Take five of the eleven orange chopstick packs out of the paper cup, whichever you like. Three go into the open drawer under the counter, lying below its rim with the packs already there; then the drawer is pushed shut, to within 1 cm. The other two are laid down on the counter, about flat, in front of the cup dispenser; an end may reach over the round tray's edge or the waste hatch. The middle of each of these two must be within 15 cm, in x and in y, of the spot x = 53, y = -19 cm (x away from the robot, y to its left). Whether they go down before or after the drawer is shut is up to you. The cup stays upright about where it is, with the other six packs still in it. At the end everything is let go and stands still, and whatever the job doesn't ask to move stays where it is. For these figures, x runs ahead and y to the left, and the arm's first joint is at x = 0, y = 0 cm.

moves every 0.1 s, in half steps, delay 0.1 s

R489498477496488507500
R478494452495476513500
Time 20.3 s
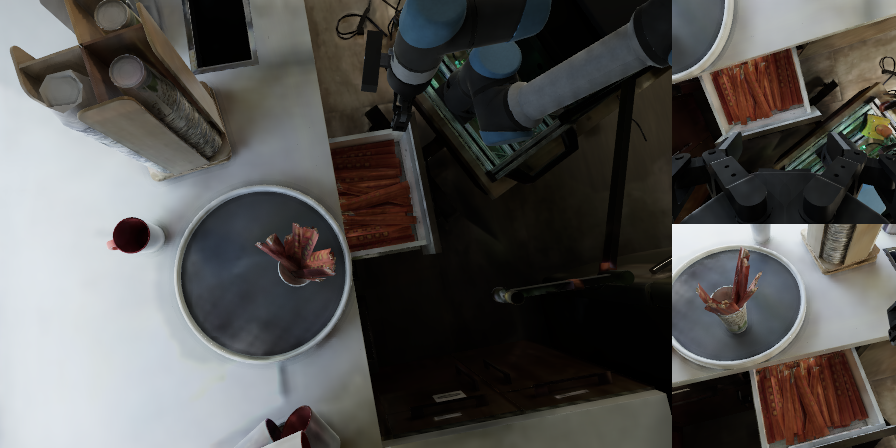C584 R529697326500600500511500599085

R456490411490456526500
R440486374486438534500
R429484347484426544500
R422484331481418547500
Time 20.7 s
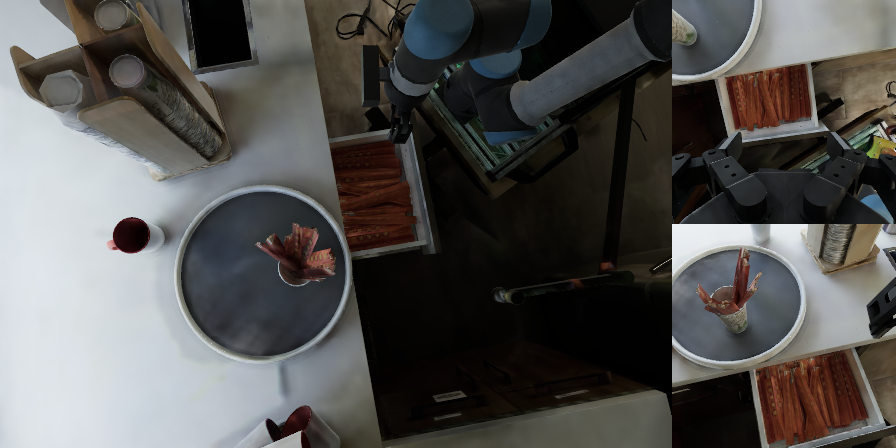C584 R524695318491599496495504600085

R426488334481412551500
R429494339481410551500
R438504355481408551490
R443510367482408553490
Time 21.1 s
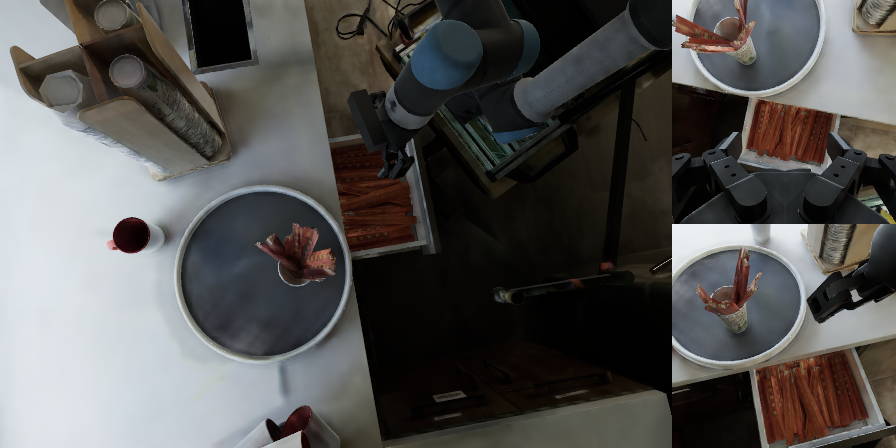C584 R515693298474595481459507591085

R450520383482408553483
R456526394482410553483
R463532408480410553481
R469536419480410553484
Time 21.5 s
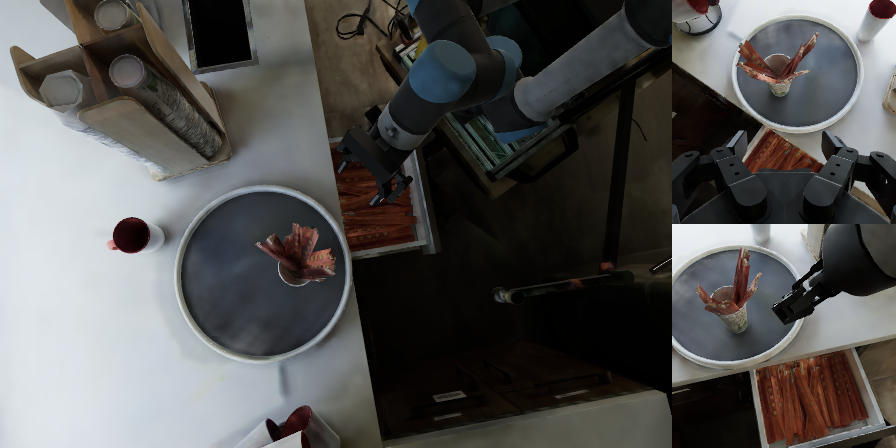C584 R508694283465586462427501569072

R473542428480408553479
R475544435480408553481
R476548441480410553478
R479548444480410553481
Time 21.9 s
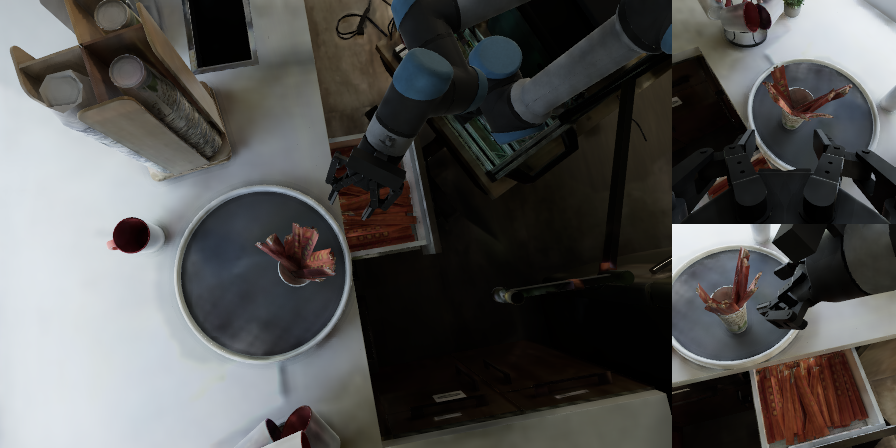C584 R504698274466574442408487537055

R480546451483418550481
R483542455484424546484
R487536464486438536487
R490530471490450528490
